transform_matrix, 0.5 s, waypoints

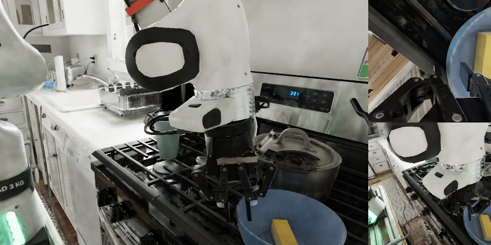R 306 -358 104, 10 -12 -99, 69 -70 15, 31. Camera -10 -605 379, 60 75 -28, 78 -63 0
matrix: 0.713 0.693 0.101 0.306 0.701 -0.704 -0.117 -0.358 -0.010 0.154 -0.988 0.104; gripper: 0.031

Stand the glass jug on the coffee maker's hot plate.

matrix: 0.420 0.886 0.196 0.331 0.906 -0.398 -0.142 -0.327 -0.048 0.238 -0.970 0.174; gripper: 0.036
